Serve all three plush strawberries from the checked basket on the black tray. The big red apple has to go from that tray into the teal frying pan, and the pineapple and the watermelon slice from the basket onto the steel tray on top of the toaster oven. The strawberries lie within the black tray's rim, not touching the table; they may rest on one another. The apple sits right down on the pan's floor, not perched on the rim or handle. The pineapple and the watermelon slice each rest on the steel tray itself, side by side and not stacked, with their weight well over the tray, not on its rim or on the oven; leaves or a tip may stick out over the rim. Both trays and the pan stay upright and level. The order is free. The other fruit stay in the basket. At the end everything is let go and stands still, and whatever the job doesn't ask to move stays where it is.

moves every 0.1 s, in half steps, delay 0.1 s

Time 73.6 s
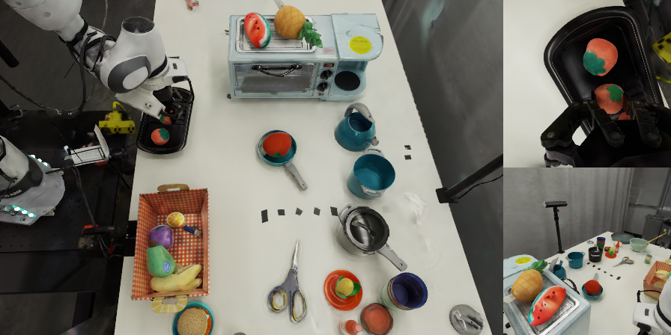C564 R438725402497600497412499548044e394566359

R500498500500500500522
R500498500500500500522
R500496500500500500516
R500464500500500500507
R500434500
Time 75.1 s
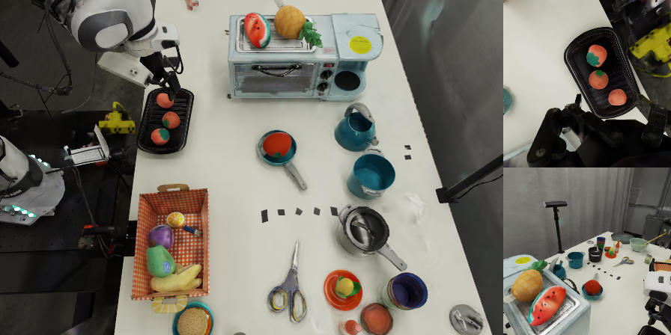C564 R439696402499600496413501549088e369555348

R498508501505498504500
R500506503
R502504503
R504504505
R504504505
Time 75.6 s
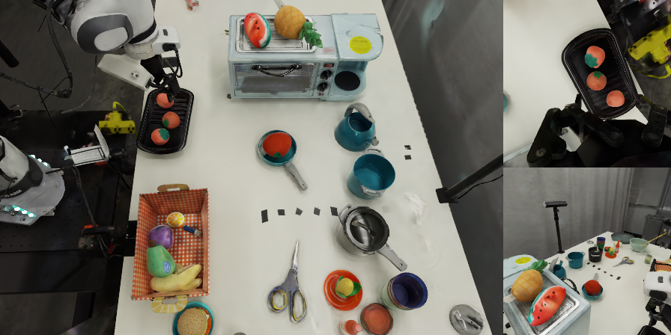C564 R438697402497600497412498548088e369555348

R504504505
R502502503
hold
hold
hold
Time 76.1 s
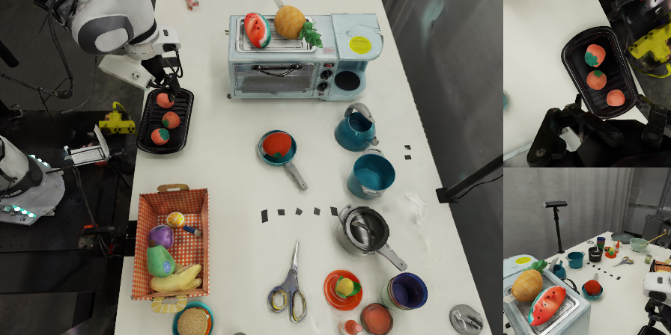C564 R438697403497600498412498548088e370556348

hold
hold
hold
hold
hold
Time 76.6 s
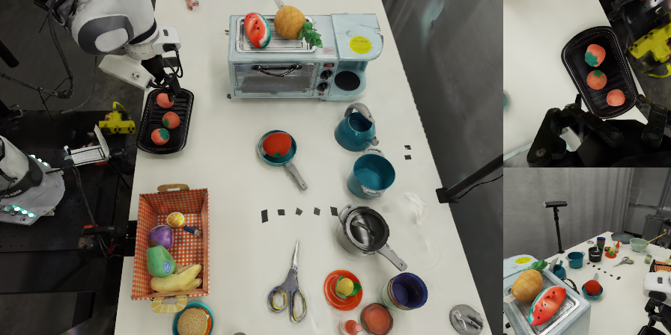C564 R438697403497600498412499548088e370556348

hold
hold
hold
hold
hold
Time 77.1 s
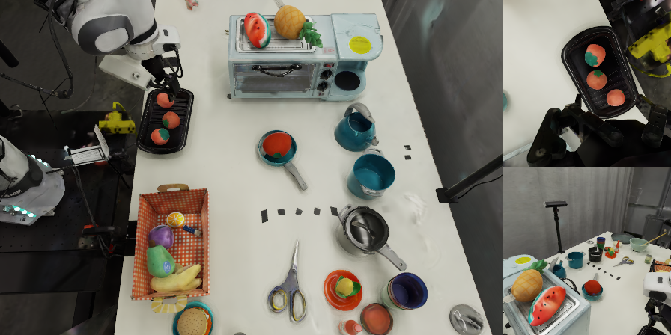C564 R438697403497600498412499548088e370556348

done
